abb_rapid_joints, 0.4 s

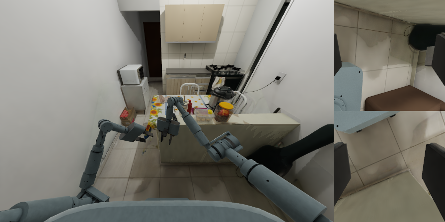R joints 165 -107 -114 -43 32 119 -119, 480 5 98, -23 11 -97, 40 91 1, 57. L joints -111 -96 110 -119 -30 102 -49, 498 141 115, 26 -62 -74, 11 -74 66, 75. Base. Camera 69 -5 694, 79 0 -61, 0 -100 -1
T_ROB_R: MoveAbsJ [164.9,-106.8,-114.1,-43.2,31.7,118.8,-119.5], vmax, fine, tool0;
T_ROB_R: g_MoveTo 56.9;
T_ROB_L: MoveAbsJ [-111.1,-96.2,110.5,-119.1,-29.5,102.0,-48.6], vmax, fine, tool0;
T_ROB_L: g_MoveTo 75.4;
Set_base [0.0,0.0,0.0];

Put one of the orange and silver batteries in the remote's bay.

T_ROB_R: g_MoveTo 55.7;
T_ROB_L: g_MoveTo 75.1;
Set_base [19.2,4.6,0.0];
